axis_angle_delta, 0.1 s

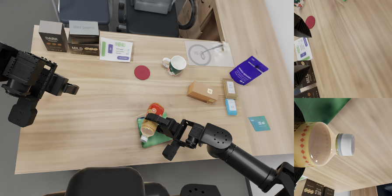R 319 -209 103, 42 60 -68, 42 54 73, 76. L 412 122 315, 30 -19 -94, 47 88 -2, 54. Camera 151 -3 946, 31 -22 -92, -8 -97 21

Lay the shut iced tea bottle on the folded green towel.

right position: -0.6 -1.4 -0.1; rotation: -0.77 -0.50 0.38 3.9; gripper: 3.4
left rotation: -0.34 -0.71 0.62 0.1; gripper: 5.5
